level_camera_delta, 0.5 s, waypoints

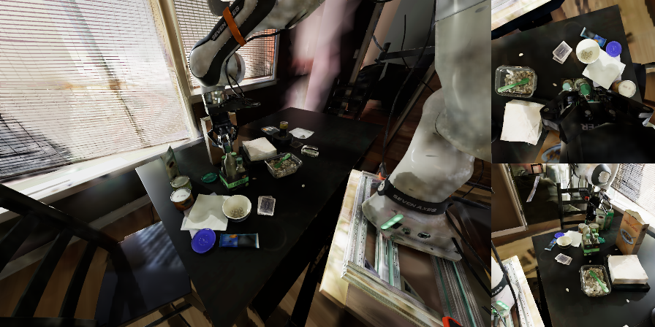R -87 306 517, 16 95 -27, -88 2 -47, 26. Camera 541, -2 59 80, 100 4 0

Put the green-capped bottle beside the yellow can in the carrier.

R494528503501500503474
